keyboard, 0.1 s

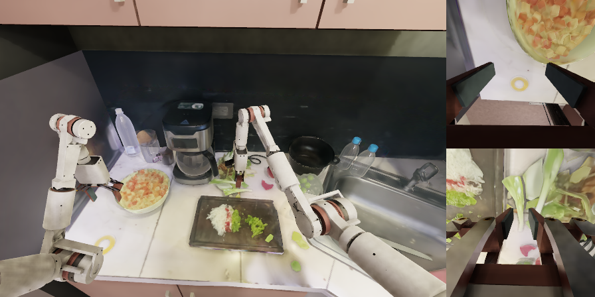R 63 622 536, 0 100 0, -7 0 100, 26. L -408 573 409, -2 100 0, 100 2 1, 78. Base. Camera 843, 0 64 77, 100 0 0

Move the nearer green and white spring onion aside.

R> a1 f12 s1 q4 x1
